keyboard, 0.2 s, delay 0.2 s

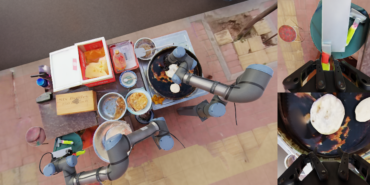R 236 1117 441, -14 99 6, -12 4 -99, 75. L -602 1192 -380, 0 100 -1, -25 1 97, 34. Camera 1250, -1 99 16, 100 1 0

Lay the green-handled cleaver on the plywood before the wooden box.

L> d1 w24 x34
